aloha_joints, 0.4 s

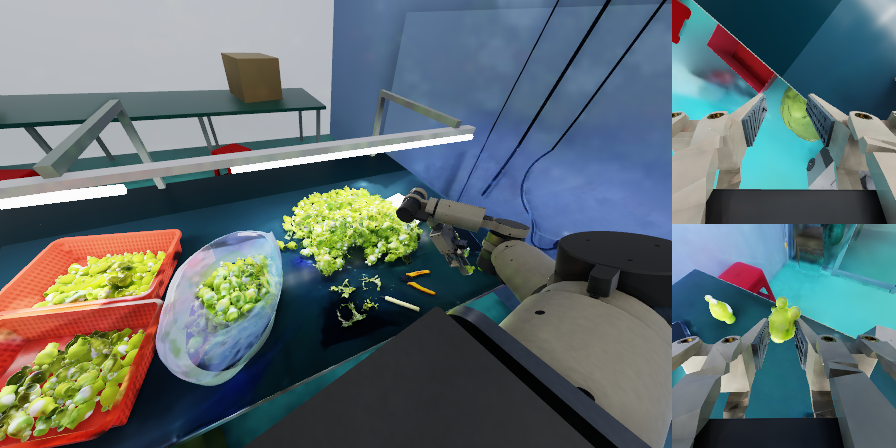R joints 158 -47 17 69 69 -129 1, 255 -685 77, -66 -34 -67, -40 91 -7, 25. L joints -106 -34 75 -108 -45 117 -31, 364 783 168, 12 23 -96, 53 -84 -14, 42. Base. Head -31 43. Camera 114 -30 678, 61 -42 -67, -53 -85 5
[-1.857, -0.596, 1.304, -1.885, -0.789, 2.038, -0.543, 0.56, 2.762, -0.812, 0.304, 1.202, 1.199, -2.248, 0.011, 0.33, 0.000, 0.000, 0.000, -0.550, 0.749]

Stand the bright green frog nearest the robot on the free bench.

[-1.857, -0.596, 1.304, -1.885, -0.789, 2.038, -0.543, 0.57, 2.713, -0.827, 0.253, 0.980, 1.147, -2.170, -0.453, 0.25, 0.000, 0.000, 0.000, -0.548, 0.750]
